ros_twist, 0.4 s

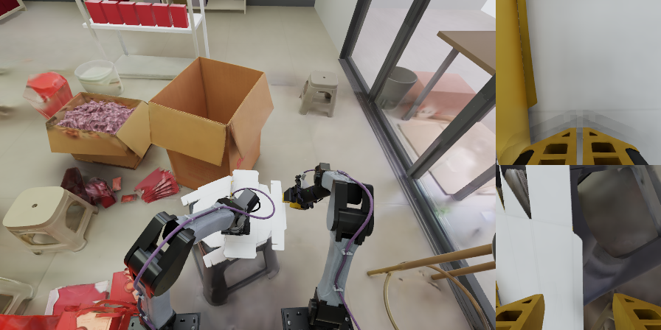R 414 -206 510, 14 65 -75, -9 -74 -66, 43. L 301 10 523, 25 -3 -97, -11 -99 0, 0. Camera -65 -1 1345, 63 -4 -77, -5 -100 2

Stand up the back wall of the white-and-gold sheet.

right_twist: {linear: {x: -0.001, y: 0.003, z: -0.001}, angular: {x: 0.01, y: 0.00, z: 0.00}}
right_gripper: {position: 0.044}
left_twist: {linear: {x: -0.001, y: 0.000, z: -0.002}, angular: {x: 0.00, y: 0.00, z: 0.00}}
left_gripper: {position: 0.000}
